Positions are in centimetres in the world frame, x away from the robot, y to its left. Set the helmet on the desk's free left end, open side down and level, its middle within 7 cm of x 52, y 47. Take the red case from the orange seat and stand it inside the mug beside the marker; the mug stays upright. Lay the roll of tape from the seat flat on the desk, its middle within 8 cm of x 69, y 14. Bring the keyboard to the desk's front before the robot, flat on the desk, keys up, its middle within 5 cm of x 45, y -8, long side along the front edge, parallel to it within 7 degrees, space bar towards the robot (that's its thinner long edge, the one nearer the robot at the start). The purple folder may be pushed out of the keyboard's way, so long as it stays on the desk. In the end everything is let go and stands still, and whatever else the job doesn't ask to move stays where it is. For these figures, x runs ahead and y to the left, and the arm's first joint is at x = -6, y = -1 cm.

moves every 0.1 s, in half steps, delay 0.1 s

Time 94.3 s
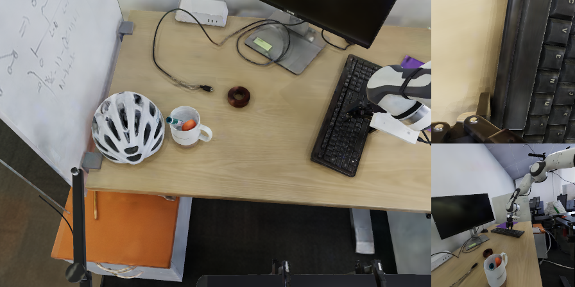C563 R609738390472595510408470527087e602601295

hold
R502498499
R502496499498500499500
R502492499496500499500
R502490499494500500500
R490490493494502498500
R476490489496506499500
R465490484496508499500
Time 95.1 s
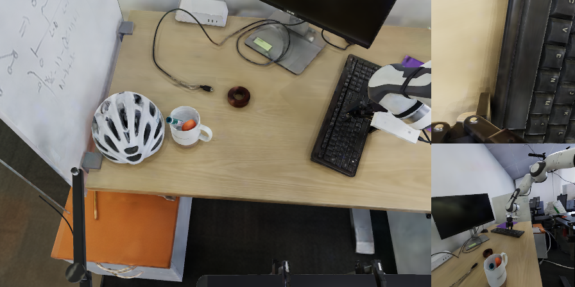C563 R609738390471595509409470527087e602601295

R452490480496510499500
R441490475497512497500
R430490470496512499500
R420490465496512499500
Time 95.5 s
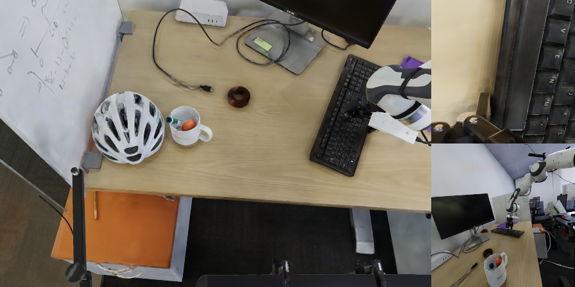C563 R608738390472595511409470529087e602600295

R418490460494512500500
R418490458494514500500
R419490456494514500500
R417490456496516501500
